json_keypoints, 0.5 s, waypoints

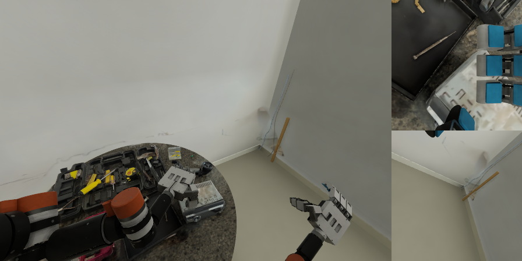R 561 -507 45, 70 11 -71, -12 99 3, 142, tips -101 -34 150, -164 -200 127, -134 -219 125, -105 -237 123. L 533 35 99, -6 10 -99, 98 20 -4, 14, tips -99 72 131, -87 95 121, -61 110 119, -33 122 111. Base. Camera 122 -1 719, 83 0 -55, 0 -100 0
{"right": {"points": [477.6, -520.4, 130.2, 571.1, -587.3, 42.4, 551.4, -427.0, 48.0], "thumb": [-101.4, -33.6, 149.5], "index": [-163.9, -200.5, 126.9], "middle": [-134.5, -218.6, 125.0], "ring": [-105.2, -236.6, 122.6]}, "left": {"points": [540.1, 23.5, 218.5, 549.2, 38.8, 98.6, 516.2, 32.0, 100.0], "thumb": [-98.6, 72.1, 131.0], "index": [-86.6, 95.0, 121.4], "middle": [-60.6, 109.8, 119.0], "ring": [-33.4, 121.7, 110.7]}, "base": [0.0, 0.0, 0.000]}

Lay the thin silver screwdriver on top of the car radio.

{"right": {"points": [477.6, -520.3, 130.1, 571.0, -587.3, 42.3, 551.4, -427.1, 47.8], "thumb": [-101.5, -33.8, 149.5], "index": [-163.8, -200.3, 127.0], "middle": [-134.8, -219.0, 124.8], "ring": [-105.1, -236.5, 122.7]}, "left": {"points": [516.4, 90.7, 210.0, 560.9, 112.2, 98.9, 524.7, 100.5, 89.1], "thumb": [-98.7, 71.2, 131.7], "index": [-88.2, 97.7, 123.8], "middle": [-62.5, 113.3, 122.0], "ring": [-34.9, 124.8, 113.8]}}
